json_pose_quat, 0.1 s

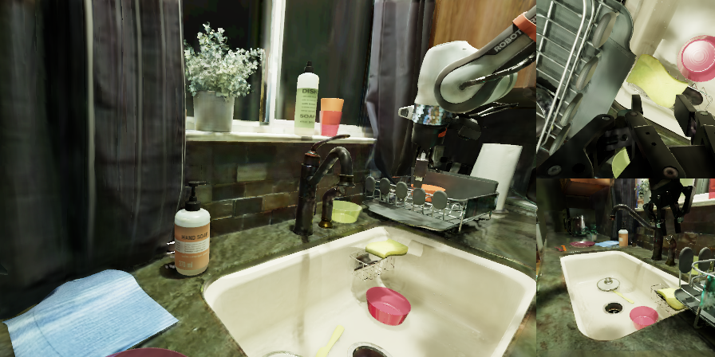R 487 -159 173, 14 -24 -96, -40 87 -27, 36. Camera 126 600 296, 81 -55 -19, -55 -83 6
{"arm": {"position": [0.487, -0.159, 0.173], "rotation": [0.041, -0.213, 0.967, -0.131], "gripper": 0.036}}

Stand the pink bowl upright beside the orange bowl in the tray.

{"arm": {"position": [0.478, -0.136, 0.161], "rotation": [0.024, -0.176, 0.973, -0.145]}}
